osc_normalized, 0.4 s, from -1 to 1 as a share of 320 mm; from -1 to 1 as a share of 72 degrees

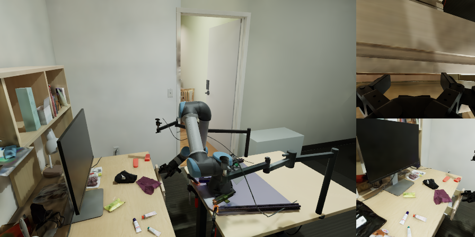R 293 -422 -93, 86 31 -41, -34 94 1, 85. Camera 556 931 813, -27 -91 -30, -96 29 0

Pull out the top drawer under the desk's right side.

[-0.069, 0.004, 0.000, 0.000, 0.000, 0.000, -1.00]
